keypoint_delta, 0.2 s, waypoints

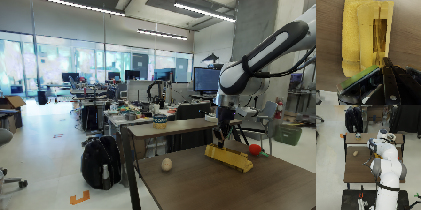R 281 280 634, -7 100 -6, -73 -9 -67, 0. Camera 357, 0 17 98, 100 -3 0

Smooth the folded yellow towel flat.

R516507492508500505508501505
